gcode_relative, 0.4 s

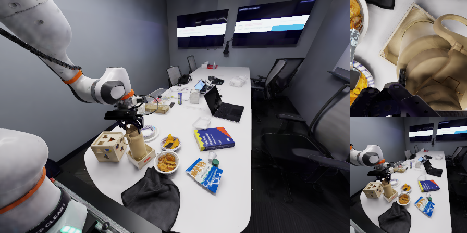R 408 41 219, -2 -1 -100, -34 94 0, 67. Camera 32 -413 641, 76 38 -52, 42 -91 -5

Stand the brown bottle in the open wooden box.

G91 G1 X0.0 Y-0.3 Z0.2 A-0.1 B0.0 C0.0 S27.5
